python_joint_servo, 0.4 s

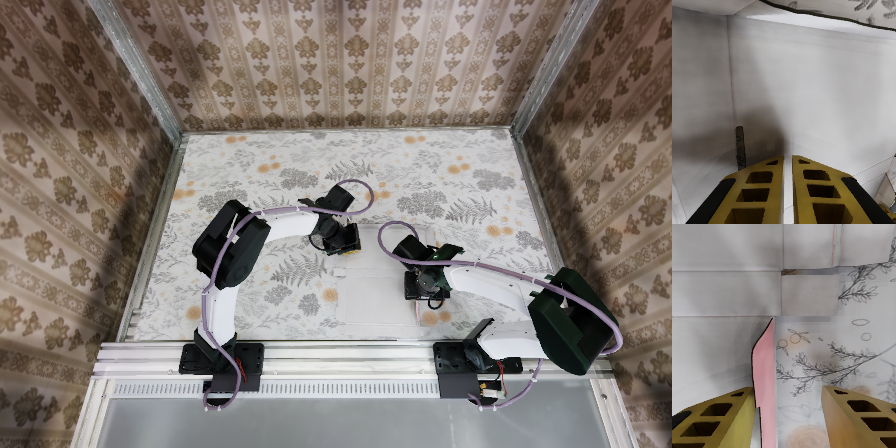R joints 42 74 34 -44 7 42, 161 -192 27, 15 -4 -99, -2 -100 4, 39. L joints -40 116 71 -24 21 -48, 291 -21 14, 1 -48 -88, 6 -87 48, 0. Camera -169 0 946, 50 3 -86, 0 -100 -3
right.servo_j([0.735, 1.288, 0.585, -0.774, 0.130, 0.734])
right.gripper.move(0.039)
left.servo_j([-0.704, 2.021, 1.239, -0.422, 0.362, -0.837])
left.gripper.move(0.000)

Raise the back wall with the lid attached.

right.servo_j([0.740, 1.319, 0.589, -0.724, 0.130, 0.749])
right.gripper.move(0.000)
left.servo_j([-0.708, 2.027, 1.220, -0.400, 0.331, -0.841])
